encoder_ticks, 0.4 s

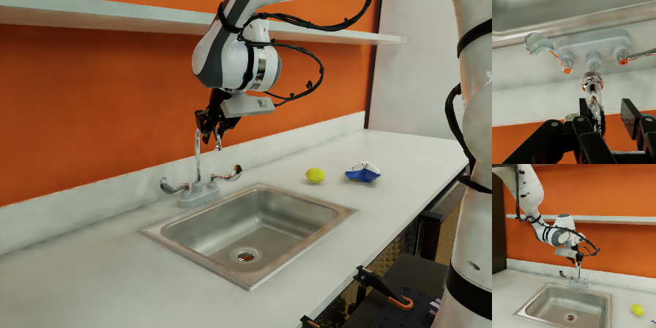R joints -3 19 -11 -120 17 169 -18, 683 -170 313, 49 -11 -87, 20 98 -1, 38. Camera -19 498 526, 63 -72 -29, -75 -66 0
2019,2269,1928,682,2237,3971,1844,38

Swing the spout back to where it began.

2045,2256,1915,657,2226,3990,1879,37
